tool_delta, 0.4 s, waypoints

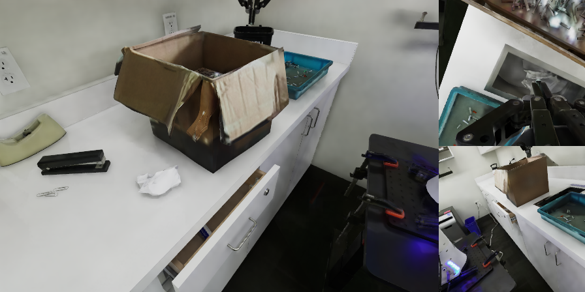R 91 137 720, -3 100 -1, -97 -2 24, 5. Camera 439, -1 64 76, 100 1 0

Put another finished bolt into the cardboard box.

R616536506503498500495
